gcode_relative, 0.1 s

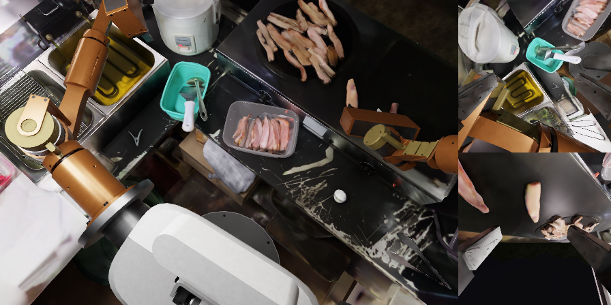R 533 -120 233, 68 27 -68, -37 93 1, 73. L 355 444 421, 25 -3 -97, -68 -72 -16, 84. Camera 11 8 980, 28 17 -95, 51 -86 0

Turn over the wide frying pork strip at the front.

T1 G91 G1 X-10.2 Y-3.3 Z9.2 A-0.8 B2.4 C0.0 S81.2
